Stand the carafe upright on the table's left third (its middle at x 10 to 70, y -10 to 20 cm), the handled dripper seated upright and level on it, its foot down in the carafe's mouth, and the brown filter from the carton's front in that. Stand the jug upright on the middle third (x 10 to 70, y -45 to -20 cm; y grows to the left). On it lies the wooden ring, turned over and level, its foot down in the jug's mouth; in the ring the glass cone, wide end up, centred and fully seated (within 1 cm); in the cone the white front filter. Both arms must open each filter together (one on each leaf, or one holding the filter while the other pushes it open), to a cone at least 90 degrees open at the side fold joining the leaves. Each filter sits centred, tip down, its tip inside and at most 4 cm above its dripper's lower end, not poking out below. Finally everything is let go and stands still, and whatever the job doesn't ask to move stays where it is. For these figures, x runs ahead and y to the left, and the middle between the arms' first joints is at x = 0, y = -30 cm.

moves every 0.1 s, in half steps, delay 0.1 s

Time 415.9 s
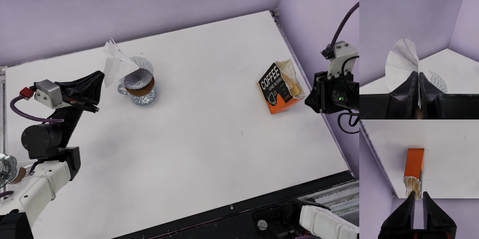C571 R585648317483580558404500472013 L446629328545469584585486449000

R499486496 L502484509
R499494496 L500484508
R499498496 L498486508
L499494504
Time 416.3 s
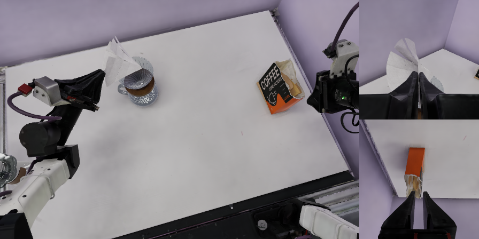C571 R585646317483580557404501471013 L447628328547469583583484447000

hold
hold
R498498501
hold
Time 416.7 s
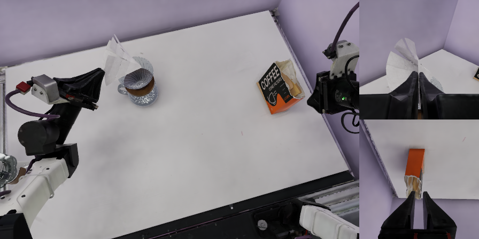C571 R585646316483581557404500471013 L447627329547469583583483447000

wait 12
L505512503499498504500
L511526505498496510500
L517538506494496515500
L518546509491494520500
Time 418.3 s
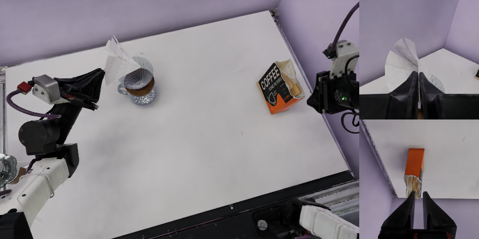C571 R585646317483580557404500471013 L447628329547470583584485447000

L528546511487494528500
L530542512483494535500
L531530514479494540500
L530508512483494543500
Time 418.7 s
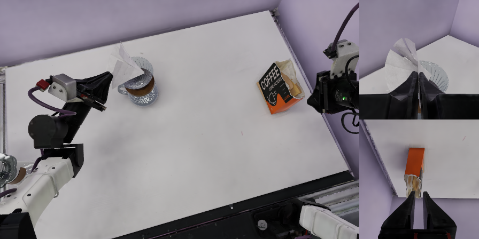C571 R585646317483580558404500471013 L451636331549482585585491449000

L529494509484494546500
L527494507484494547500
L530502504481496549500
L533510500479498548500
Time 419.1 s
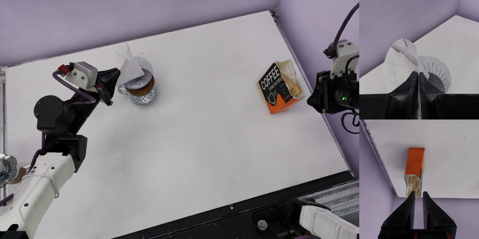C571 R585646317483580558404500471013 L456636334550498587586504450000

L536512495479500548500
L539510493479502548500
L525508490487502536500
L523510489485502533500
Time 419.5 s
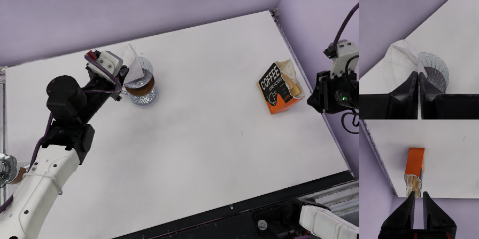C571 R585646317483580558404500471013 L463637336549516586584518449000

L517518490486502531500
L520512493486502531500
L520510495490504522500
L516522494489504520500
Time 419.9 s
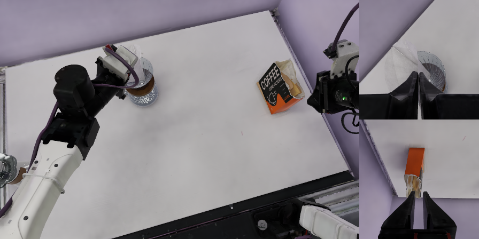C571 R585646317483580558404500471013 L466636336547526584580527446000

L514528495489502520500
L517522496488502522500
L523514498490504522500
L522510495493504521500
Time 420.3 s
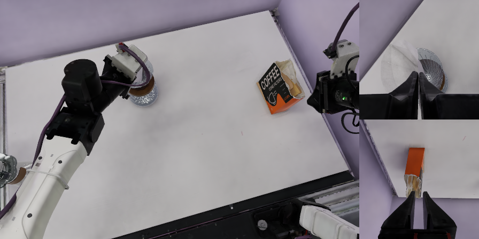C571 R585646317483580558404500471013 L468638336546534582577531444000

L514510495494504515500
L506512493495502511500
L503510495496502507500
L503506495
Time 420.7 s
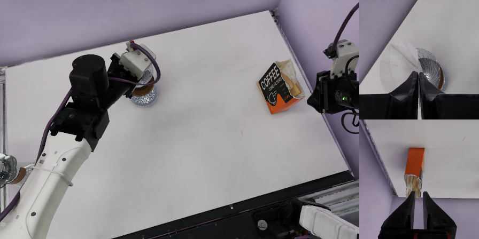C571 R585646317483580558404500471013 L469639336544539581575534443000

L505502497
L507500498
L507498498
L506498500
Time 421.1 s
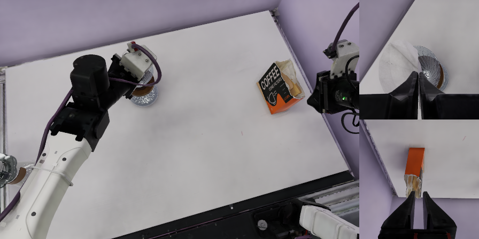C571 R585646317483580558404500471013 L469640336544541580574535442000

hold
hold
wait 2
L500500500500500498514
L500500500500500498512
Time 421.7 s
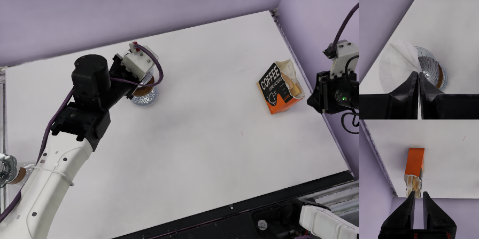C571 R585646317483580557404500471013 L470639336544541580573535442002

L500500500500500498510
hold
hold
hold
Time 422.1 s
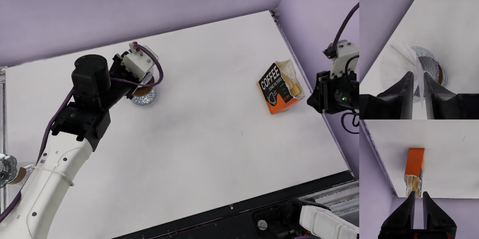C571 R585646317483580557404500471013 L470639336544541580573535442013

hold
hold
hold
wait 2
L500504498
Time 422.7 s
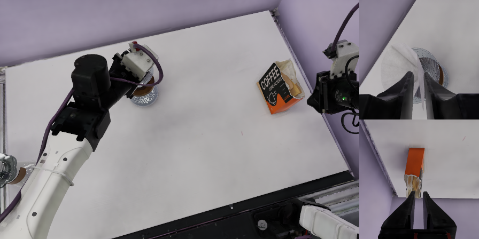C571 R585646317483580557404500471013 L470639336544540580573536442013

L500504498
L501504496
L501504496
L500504498
L499504498
L499504498
L499504498
L499504498
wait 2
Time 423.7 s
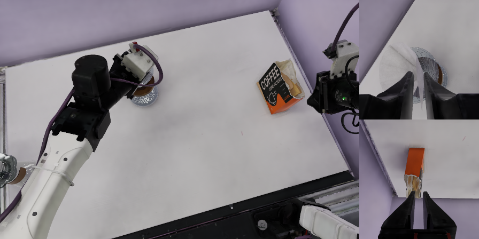C571 R585646317483580557404500471013 L470640336544540580573535442013

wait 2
L505480495
L510462492
L519444476496496493500
L526422461493492486500
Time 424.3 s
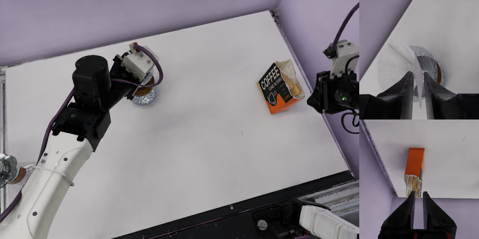C571 R585646317483580557404500471013 L470640335544542579574534441013

L534404440490486475500
L534392424486480467500
L521404441492482473500
L509424465498484483500
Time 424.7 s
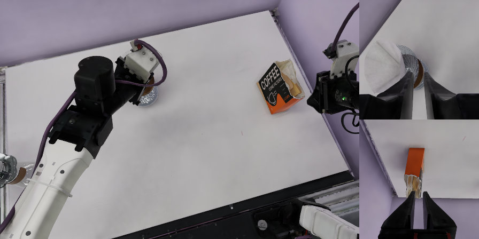C571 R585646317483580557404500471013 L476634327546544578579521442013

L497454487500488492500
L495474497499492498500
L497472497
L498470500
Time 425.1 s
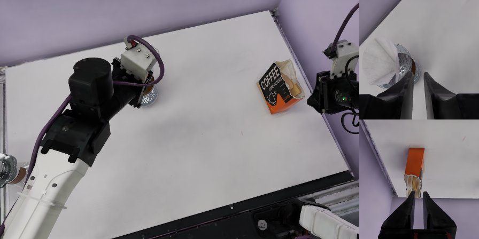C571 R585646317483580557404500471013 L477630324544543578582515445013

L500470500506496500500
L500482500
L501490496
L499490498
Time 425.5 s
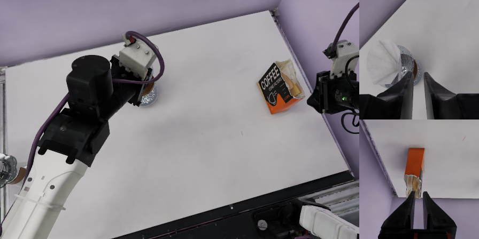C571 R585646317483580557404500471013 L476627325543542580583516447013

L499490498
L500490498
L500492498
L500494498
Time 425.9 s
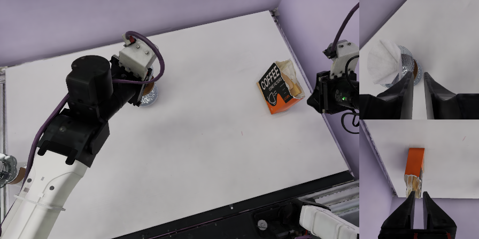C571 R585646317483580557404500471013 L476627325543542580583516447013

hold
hold
hold
hold
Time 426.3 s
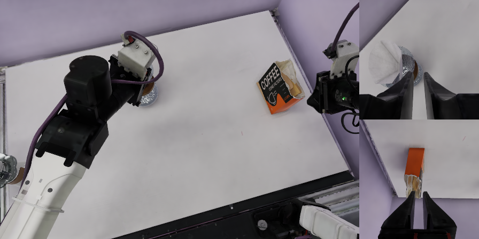C571 R585646317483580557404500471013 L476626324543541580583516447013

hold
R501504502 L523512489508504508508
R500508506 L547522477518506517508
R500512508 L584538455533510531505
R499514510 L603550446545512542500
R501514513 L608550447554510549500
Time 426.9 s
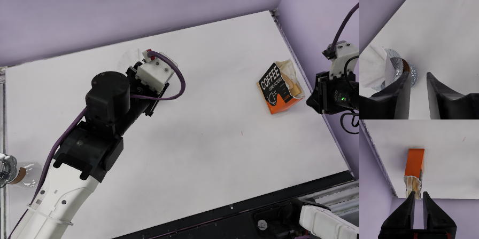C571 R585647317483580557404500471013 L486629318544539581579526444020

R501516513 L604542456561506551500
R502516515 L596534463565502552500
R502518515 L594532464568502550500
R500518516 L598542465567500552500
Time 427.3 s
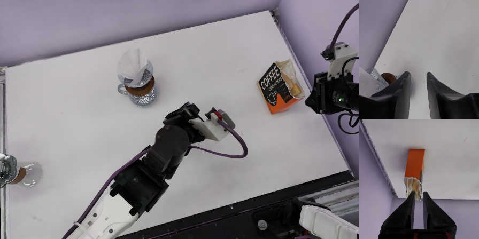C571 R585649317483580558404500471013 L508636305547528584562557446020

R500520516 L600560464562500555500
R500520516 L605568469560498555500
R500520516 L606564473559500552500
R498520516 L611554493556498547500
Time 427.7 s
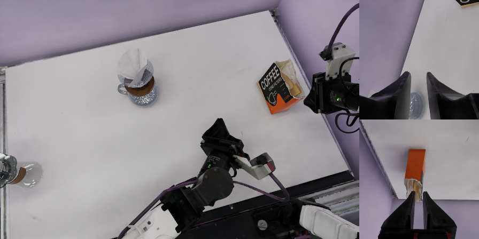C571 R585651318483580558404500472013 L528644296549515586542583463020

R498520514 L619540510553498542500
R498520514 L628518533547498533500
R498520516 L630514541543500527500
R498520516 L628524547536500528500
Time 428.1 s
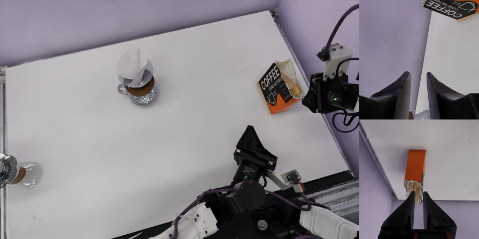C571 R585653319483580558404500472013 L550652297550504587523596482020

R498522516 L630542548531500531500
R500522515 L622556541527502534500
R500522515 L612568537522502536500
R500520516 L584570528515502537500
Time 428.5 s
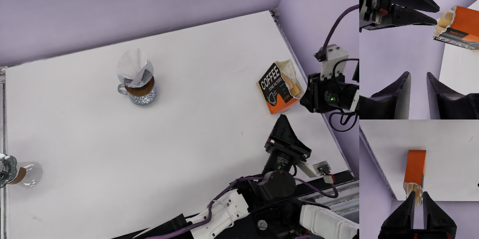C571 R585655320483580558404500472013 L571652304551491586518598499020

R500520516 L564568523510500534500
R498516514 L538564514505500530500
R499512510 L521558507500500525500
R500510508 L510558502497502522500
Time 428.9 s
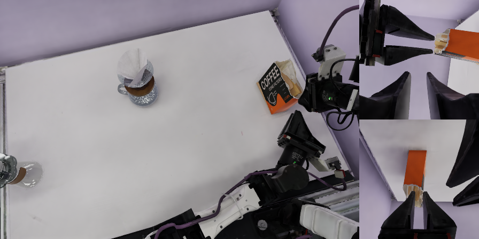C571 R585657322482580558404499471013 L580654307551489585511599507020

R500508506 L506554501497502518500
R500508506 L506550501498502514500
R500510506 L506548501498502514500
R501508504 L506548501497502512500
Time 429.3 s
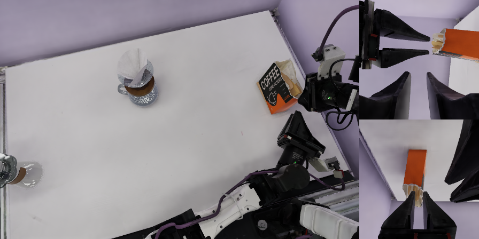C571 R584657322482579558404500471013 L581655307551491585507600507020

R503506503 L504542501498502510500
L502528500499500506500
L500508500
hold
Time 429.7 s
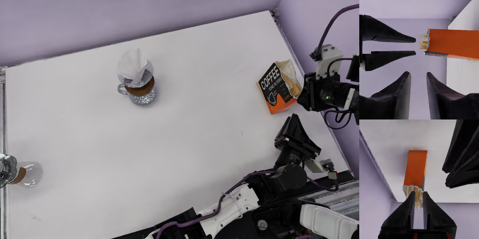C571 R585658323483580558404500471013 L581661307552495585502600505020

L500494500
L500494500
L500494500
L500494500
L500494500
L498494500
L498494500
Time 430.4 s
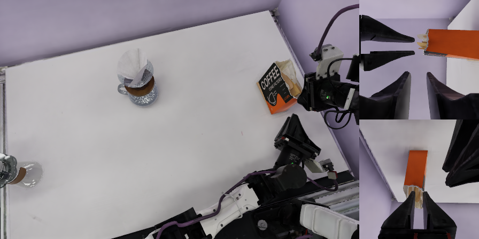C571 R585658323483580558404500472013 L582661307552495585502600505020

L498496500
L498496500
L498496500
L498496500
L498496500
L500496500
L500496500
R505506505500494498500 L500496500
R507512512500486498500 L500496500
R508514518500484498500 L500496500
R505510522502482500500 L500496500
R501496521506486501500
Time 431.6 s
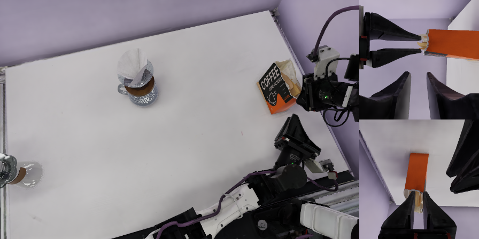C571 R585661323482582554405500468013 L582661307553495585502600505020

R496486524508488500500 L500496500
R493478529510492501500
R493476529510494501500 L500496500
R494474532510494501500
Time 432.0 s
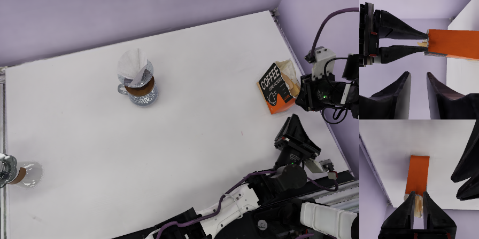C571 R586663324480583553406500466013 L582661307553495585502600505020

R492474533510494501500
R490474531510494501500
R489474526510496501500
R491474520510496501500
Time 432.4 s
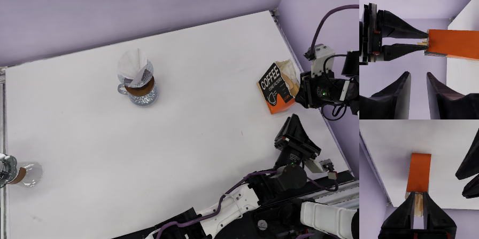C571 R586664326480582553406500465013 L582661307553495585502600505020

R491474518510496501500
R493474519510496502500
R494474517508496502500
R494476517508496502500
R493484511506496501500
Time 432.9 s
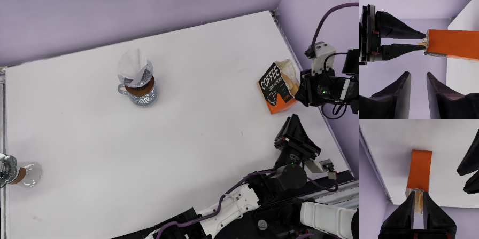C571 R586662328480581555406501465013 L582661307553494585502600505020

R493496502
R497502497
hold
hold
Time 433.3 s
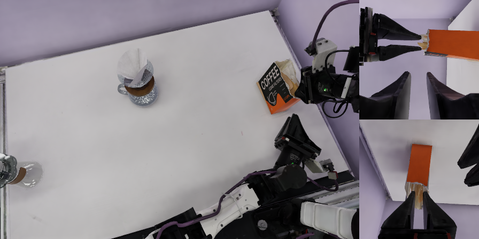C571 R585660329479580556407501463013 L582661307553494585502600506020

hold
hold
R500502498
R500502498
R500502498
R500502498
R500502498
hold
hold
R500502498
hold
R500502498
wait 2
R500502498498502500492
R500502498498502500492
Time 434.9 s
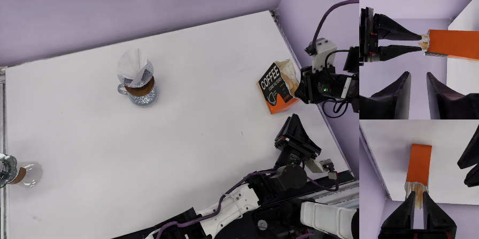C571 R585660329478580556407501463011 L582661307553494585502600506020

R500502498498502500495
hold
hold
hold
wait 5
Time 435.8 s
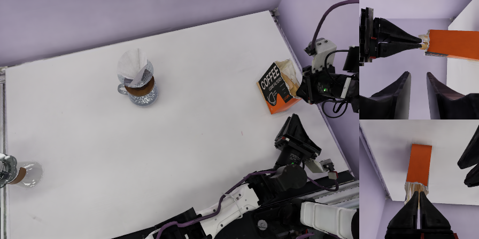C571 R585660329479580556407501463001 L582661307553494585502600506020

hold
R500502498500500500496
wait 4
R500502498500500500507
hold
hold
hold
R500492498
R500484498
R500476498
R500468498
R500460498
R501452502
R502454509
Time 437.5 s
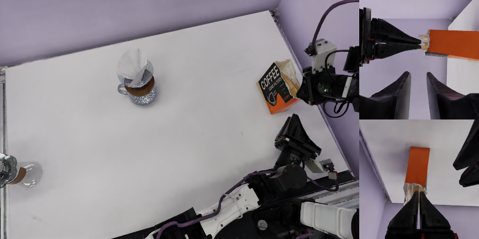C571 R584659328479581554407500464001 L582661307553494585502600506020

R502462509
R502470509
R502472509
R503470511506500500500
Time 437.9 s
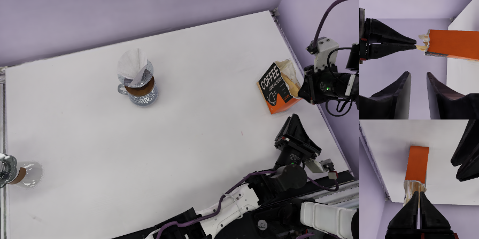C571 R584658327478582554407499464001 L582661307553494585502600506020

R503470511506500500500
R503474511506500500500
R502486507
R500496502
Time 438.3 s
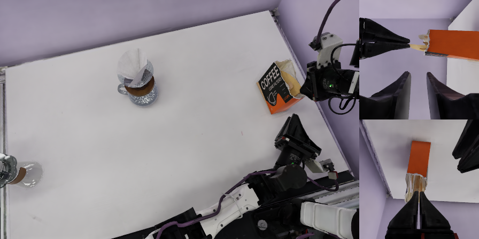C571 R585654329479580556407501464001 L582661307553494585502600506020

hold
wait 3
R500468502 L500500500500500500495
R500438500 L500500500500500500495
R500436500
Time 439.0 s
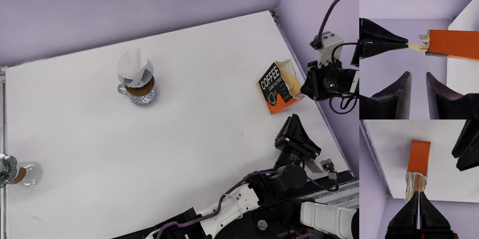C571 R585652329479580556407501464001 L582661307553494585502600506018

R497438495
R495448486491498502500
R495460488489498501500
R497454489489500501500 L485494494500502500500
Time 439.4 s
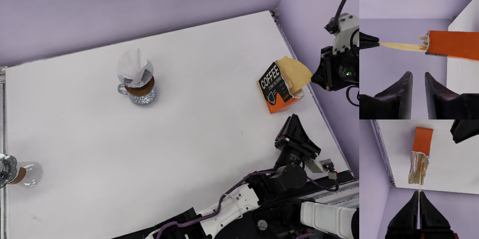C571 R585637330480577560407504464001 L582661307553494585502600506016

R495454486487500503500 L472488489500504500500
R497466489487500503500 L470486488
R484466481496492501500 L453454482501508494500
R470474472502484500500 L439430478504510491500
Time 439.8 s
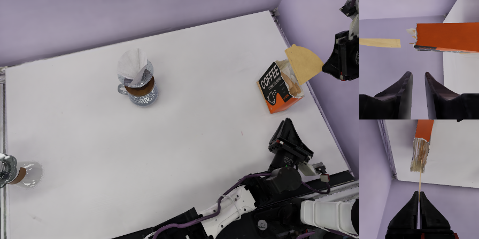C571 R585626330480576561407505464001 L578665306553498585497600503016

R471486476502484500500 L447438482502510490500
R456482477516476500500 L443428481505510487500
R447482472527468499500 L437436480505512487500
R454490478525472500500 L444470486501510496500
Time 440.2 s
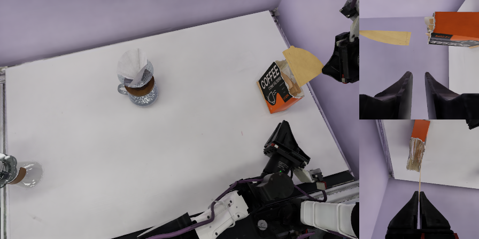C571 R582624326477576561409505459001 L571657300557496582500600505016

R450490485529470499500 L437466488501510496500
R447492497535466499500 L432458485502510492500
R456506503525472498500 L441472487499508496500
R451498500532468498500 L436462484500510494500
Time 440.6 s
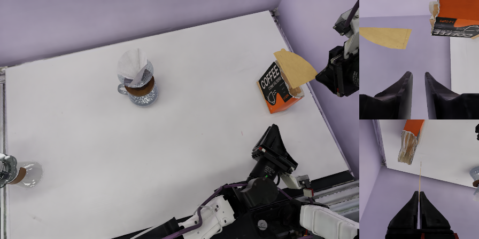C571 R575622321470568566415512449001 L562654297560497580499600504016

R450488502538468497500 L433456481500510492500
R456498501529472499500 L440476483499510496500
R451494498533470498500 L436470484499510496500
R449488499537466499500 L433468481500512494500
